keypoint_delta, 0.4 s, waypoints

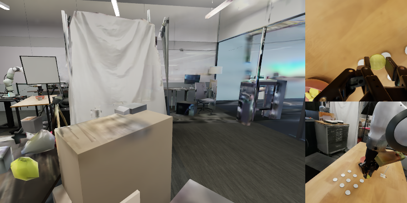R -2606 506 3411, 0 100 0, 26 0 97, 27. Camera 615, 0 20 98, 100 0 0

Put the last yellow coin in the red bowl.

R594487348507501527493500475
